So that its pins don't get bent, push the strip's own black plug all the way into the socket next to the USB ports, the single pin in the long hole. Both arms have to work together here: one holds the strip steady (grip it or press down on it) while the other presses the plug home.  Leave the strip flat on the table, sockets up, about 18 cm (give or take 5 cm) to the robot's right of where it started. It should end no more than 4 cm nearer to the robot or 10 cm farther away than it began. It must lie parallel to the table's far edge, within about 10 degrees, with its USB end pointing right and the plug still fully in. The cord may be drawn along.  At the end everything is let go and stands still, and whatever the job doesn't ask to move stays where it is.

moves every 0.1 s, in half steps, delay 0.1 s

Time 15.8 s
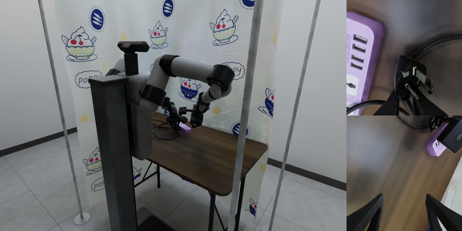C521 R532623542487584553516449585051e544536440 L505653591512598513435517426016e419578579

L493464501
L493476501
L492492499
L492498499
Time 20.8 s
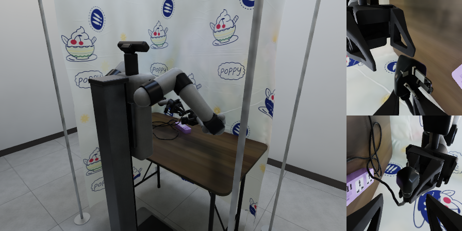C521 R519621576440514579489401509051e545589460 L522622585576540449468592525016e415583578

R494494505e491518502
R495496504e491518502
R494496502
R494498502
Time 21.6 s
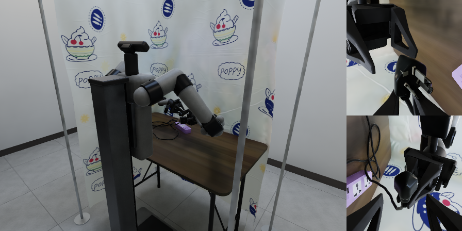C521 R518620576439514578489401509051e544591460 L522622585576540449468592524016e415583578

hold
hold
hold
R497500503501498502495
R495500507501498502495
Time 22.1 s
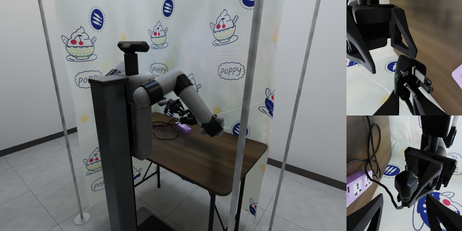C521 R518620576439514578489401509050e543592461 L522622585576540449468592524016e415583578

R487500513
R489502515498500501500e484528506
R490504513e481530505
R491504511
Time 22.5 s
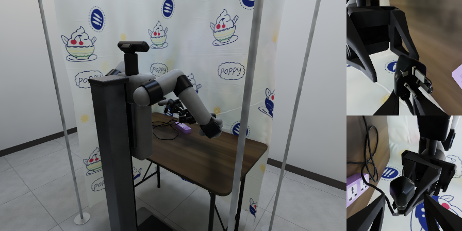C521 R516619579439513578489401508046e542594462 L522622585576540449468592524016e415583578

R486506509
R491504508
R491504508
R494504505e487518503
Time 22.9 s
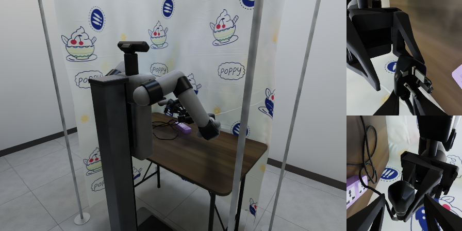C521 R514619580438513578490401508046e540597463 L522622585576540449468592524016e415583578

R495504507e486520502
R497506505
R493502504498500501460
R497502503498500501460
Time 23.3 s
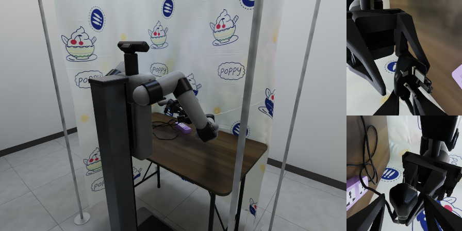C521 R514620582439513578490401509040e538599464 L522622585576540449468592524016e415583578

R498500501498500501468
R500500500498500501468
R497502500498500501468
hold
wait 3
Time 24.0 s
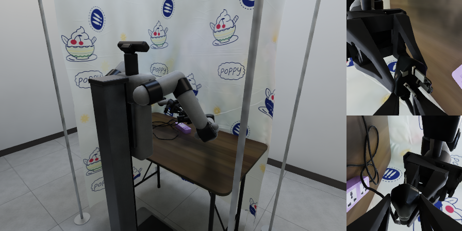C521 R514621582439514578490401510033e538599464 L522622585576540449468592524016e415583578

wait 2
L500500500502502499514
L500500500500502500507
L503498500500500500506
R510494502
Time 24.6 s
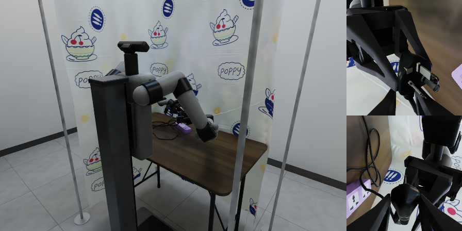C521 R512621581438514577490401511033e538599464 L522622585576540449468591525023e415583578

R508496501
R507496502
R503498500 L492496506
L486492514
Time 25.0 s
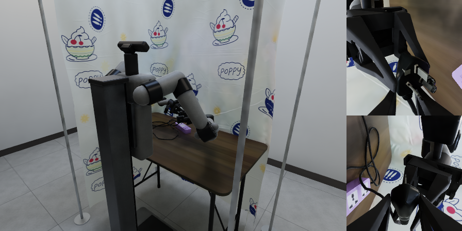C521 R513621582438514577490401510033e538599464 L522622585576540449468592525023e415583578

R503500503497502497490 L473488527
R504502505495502497490 L467482541498498501500
R504508515483506486490 L471492550495490507477
R509514524472510476490 L479504546492486512477
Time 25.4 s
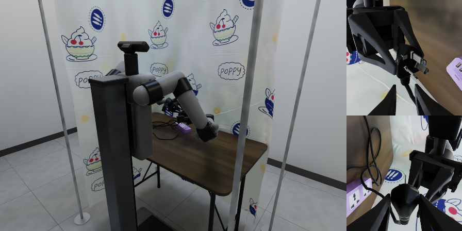C521 R513622582439518577488402514033e539598464 L518620589576540449467592523017e414581579

R509514529466510469490 L483518545492482515490
R513516531462510467490 L486526543489482517500
R511518532461510465490 L488528544489480517500
R511514532462512467490 L490524545490480519500
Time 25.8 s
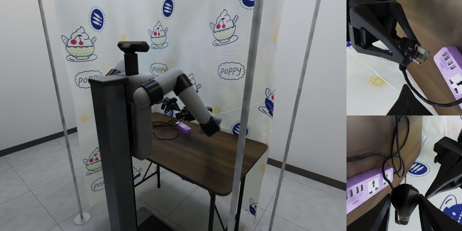C521 R516627587452550572470413540033e542593467 L514623598578543455457590510000e414577580

R507510536463512468490 L492520543489480517500
R507510536462510467490 L489522549489480517500
R507512536462510467490 L490526545489480517500
R511516535462512467490 L494530539489482517500
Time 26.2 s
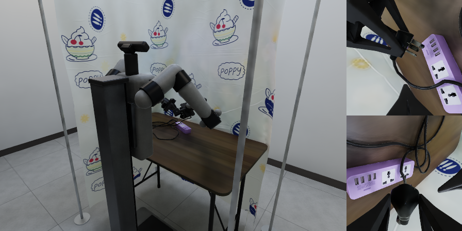C521 R517630593472577557456437564033e544588477 L512627607579548461446584496000e415574581

R510520534464512470490 L501534533490484516500
R510520534466510469490 L503540531490484516500
R510522531467510470490 L505546525489484515500
R509524529467510470490 L505548522489484515500
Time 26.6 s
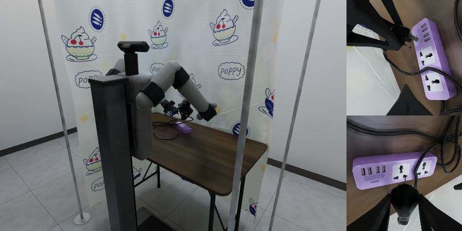C521 R519635598493593536451465580033e541584492 L511634614577554467439577482000e419575582

R509522529468510472490 L505548522490484513500
R509522529471508472490e458460584 L504546523489486512500
R505514525479506478490e464460566 L505534519492488509500
R505506519485506482490 L505526509492492506500
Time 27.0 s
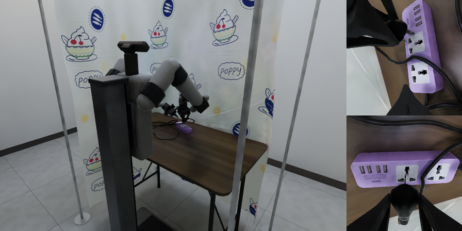C521 R521641603511598515452492588033e534579506 L511643619576559471435570471000e424577581

R506500510491504489490 L506514501497496503500
R505502503498502494490 L503508500
R506502501
R507502499
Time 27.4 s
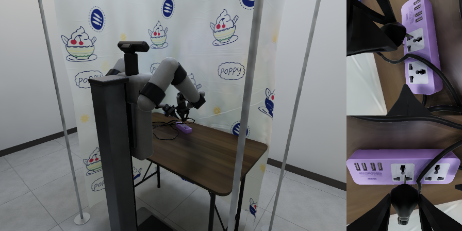C521 R521641605516598510454499589033e530576512 L512645619575559471434568468000e427578581

R507502499 L498504501
R506502498 L498504501
R504502499
R504502499
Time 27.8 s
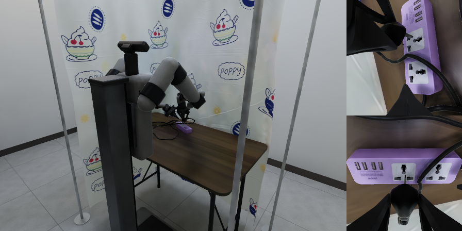C521 R521642605518598509454500589033e530576512 L512645619575559471434568468000e427578581

hold
hold
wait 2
R500502500 L500504500
L500508500
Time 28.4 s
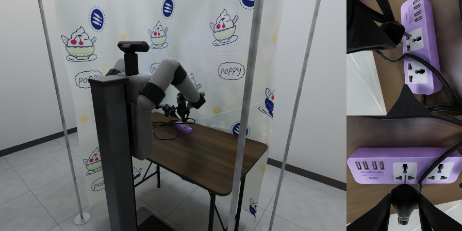C521 R522642605518598509454500589033e530576512 L512645620575560472434568468000e427579581

R500508500 L502518499
R500510500500498500490e498486507 L503522495
R500510500e498482510 L505518488
R498506501 L505514488
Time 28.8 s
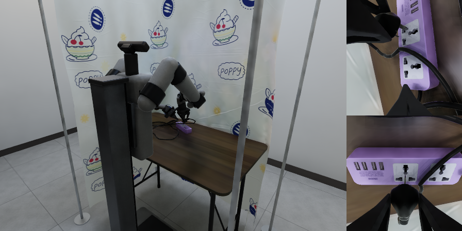C521 R522644604519598509453501588033e530575512 L511649620575560473434568467000e429581580

R498500504 L504510492
R494502502 L502510490
R494502502 L503508487
R496504501 L501508489
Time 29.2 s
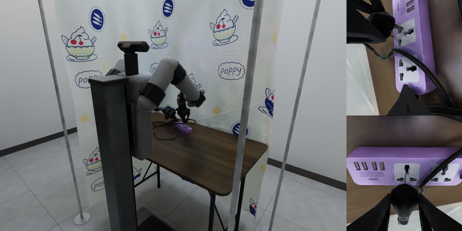C521 R523644605519598510453501588033e530574512 L512651620575560473434568467000e430582579

R493504501e498488507 L499508490
R494504499e498486507 L499512490
R496500501 L498512488
R495498504 L498514488
